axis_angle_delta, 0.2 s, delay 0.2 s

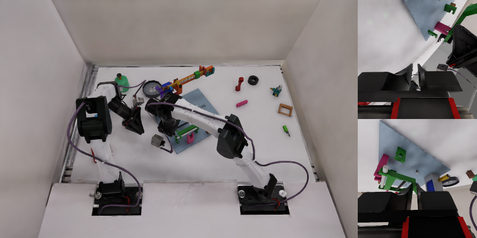R 304 65 104, 15 -4 -99, 44 90 3, 9. L 275 222 80, -28 -72 -64, 1 -67 75, 17. Camera -169 41 950, 50 1 -87, -1 -100 -1

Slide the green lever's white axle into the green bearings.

right position: 0.1 0.1 -1.8; rotation: -0.84 0.04 0.54 1.0; gripper: 0.0
left position: 0.0 0.0 0.0; gripper: 1.8
